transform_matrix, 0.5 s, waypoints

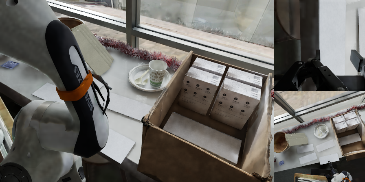R 272 -175 41, 57 42 -70, 70 19 69, 58. Camera 134 -542 603, 52 53 -68, 73 -69 2
matrix: -0.425 0.700 0.574 0.272 0.886 0.191 0.422 -0.175 0.186 0.688 -0.702 0.041; gripper: 0.058

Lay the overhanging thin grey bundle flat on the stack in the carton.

matrix: -0.411 0.703 0.580 0.271 0.897 0.198 0.396 -0.182 0.163 0.683 -0.712 0.027
